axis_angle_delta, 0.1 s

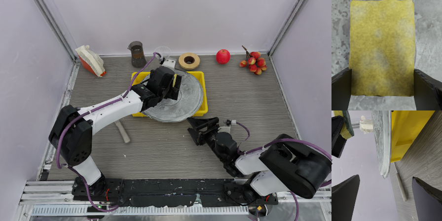R 253 -70 96, 85 47 -23, -20 -12 -97, 67. L 396 39 161, 80 -19 -57, -23 -97 0, 66. Camera -115 2 853, 50 5 -87, 5 -100 -3

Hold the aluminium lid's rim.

right position: 0.8 0.6 0.3; rotation: 0.35 -0.91 0.21 1.6; gripper: 6.6
left position: -0.1 0.1 -0.3; rotation: 0.58 0.77 -0.27 0.6; gripper: 2.3
